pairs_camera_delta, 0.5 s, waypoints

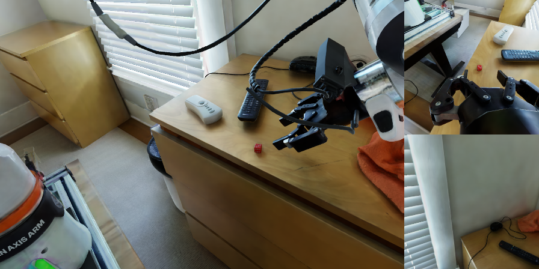R 164 -2 566, -63 38 68, 36 -63 69, 75. Camera 435, -17 -77 -62

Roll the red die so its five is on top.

position x=-30 y=+28 z=+41 rotation rx=-0.2 ry=+0.7 rz=-0.1 grip=-16
